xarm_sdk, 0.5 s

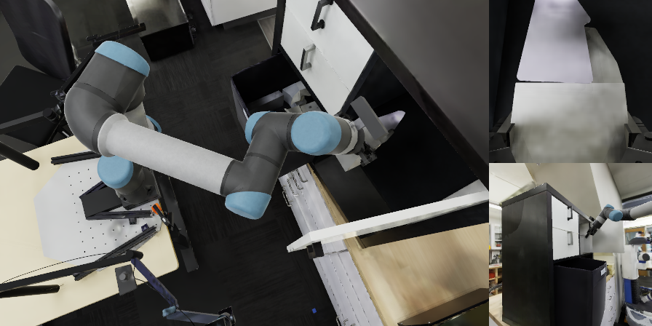R 661 -288 519, 66 4 -75, 6 -100 0, 58. Camera 275 -468 1231, 12 31 -94, 93 -38 -1
arm.set_servo_cartesian([661.2, -287.5, 518.6, 180.0, -41.5, 3.2])
arm.set_gripper_position(578)

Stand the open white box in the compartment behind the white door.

arm.set_servo_cartesian([760.9, -275.5, 511.5, 179.8, -40.3, 3.3])
arm.set_gripper_position(177)
